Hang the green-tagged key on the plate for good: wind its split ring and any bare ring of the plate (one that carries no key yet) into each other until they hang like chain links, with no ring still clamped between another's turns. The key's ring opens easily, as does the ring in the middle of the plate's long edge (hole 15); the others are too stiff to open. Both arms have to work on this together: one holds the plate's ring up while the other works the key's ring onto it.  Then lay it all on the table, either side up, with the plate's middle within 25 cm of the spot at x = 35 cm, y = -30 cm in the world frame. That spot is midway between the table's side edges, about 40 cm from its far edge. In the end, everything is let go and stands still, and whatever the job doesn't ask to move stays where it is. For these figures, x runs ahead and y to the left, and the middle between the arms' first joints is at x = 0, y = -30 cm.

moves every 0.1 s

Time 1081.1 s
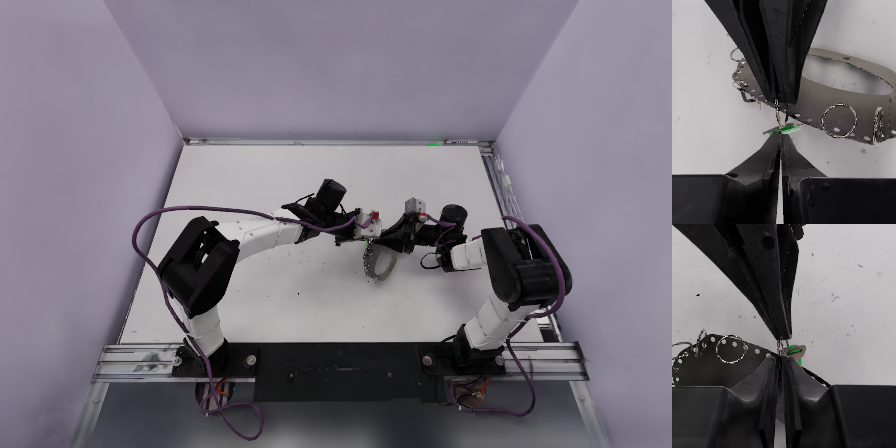C559 R527685348401505515515505599002 L526685352580560504482530406003

R497494501
R497494501
R497494501
R497494501
R496494501
R497494501
R497494501
R497494501
R497494501
R497494501
R497494501
R496493501
R495492501
R495492501
R495492501
R496492501
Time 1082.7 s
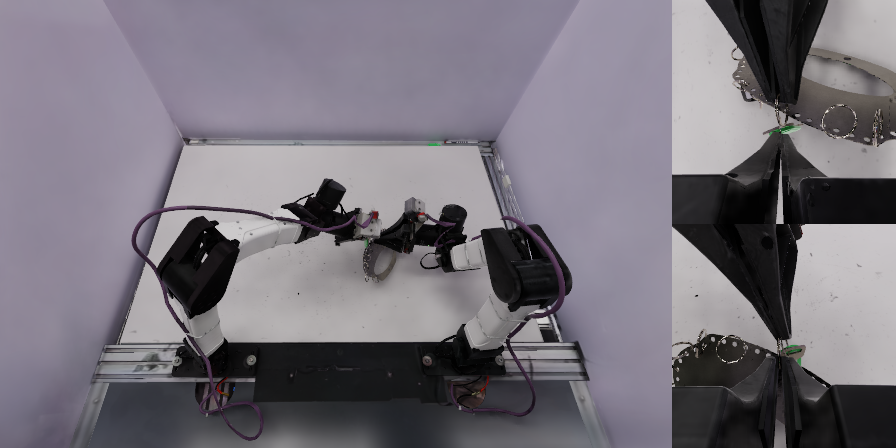C559 R526685348401505516516505599002 L526685352580560504482530406003

R496492501
R496492500
R496492500
R496492500
R496492500
R496492500
R496492500
R496492500
R496492500
R496492500
R496494499
R497496498
R497497498
R498499497
R498499497
R498499497
R498499497
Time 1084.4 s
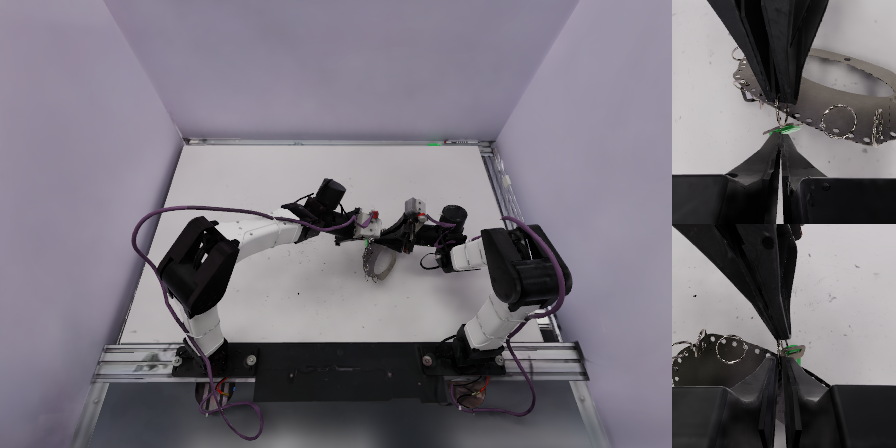C559 R526685349401505516516504599002 L526685352580560504482530406003

R498499497
R498499497
R498499497
R498499497
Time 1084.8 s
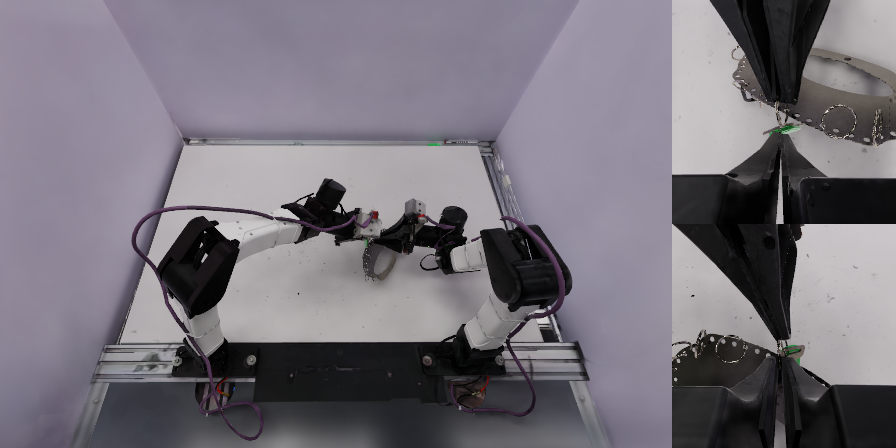C559 R526685348402505517517503598002 L526685352580560504482530406003

R498499497
R499498498
R499498498
R499498498
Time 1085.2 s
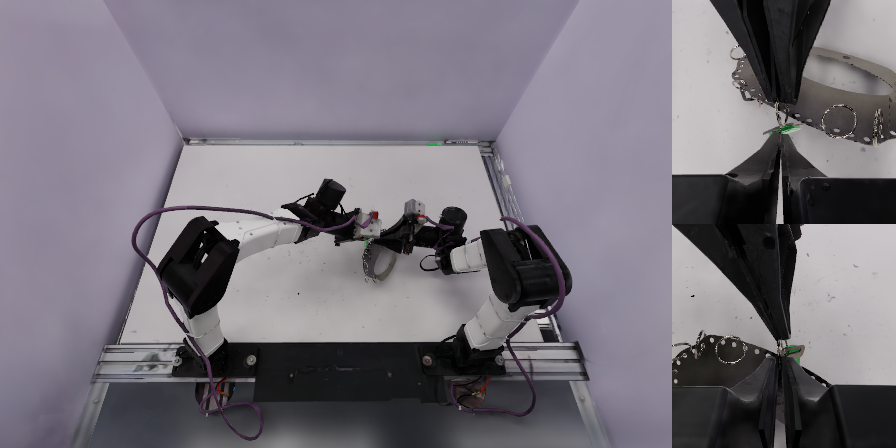C559 R526685348402505518518503598002 L525685352580560504482530406003

R499498498
R499498498
R499498498
R499499499
hold
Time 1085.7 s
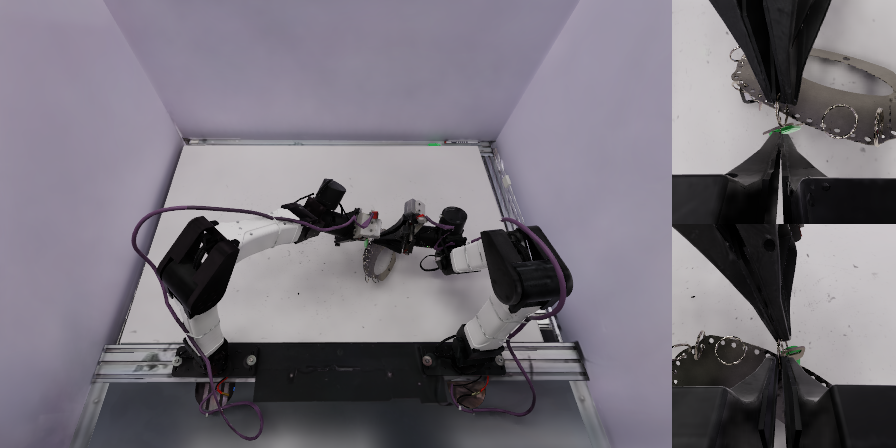C559 R526685348402505518518503598002 L525685352580560503482530406003

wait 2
R499499498
R499499496
R499499496
R499500496
R499501497
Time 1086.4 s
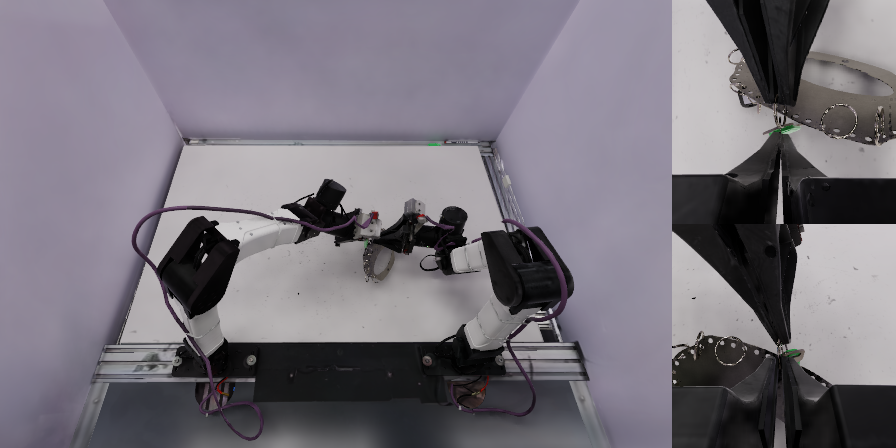C559 R526684348402505517518503598002 L525685352580560503481529406003

R500502497
R500502497
R500502497
R500502497
R500502497
R500502497
R500502497
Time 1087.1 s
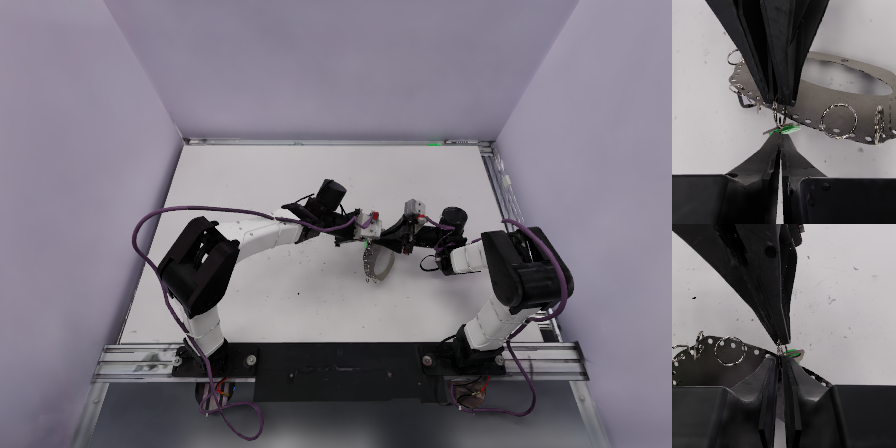C559 R526685348402505517518503598002 L526685351580560503481529406003

R500502498
R500502498
R500501498
R500501498
R500501498
R500501498
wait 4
R502501499
R504500499
R504500500
R503500499
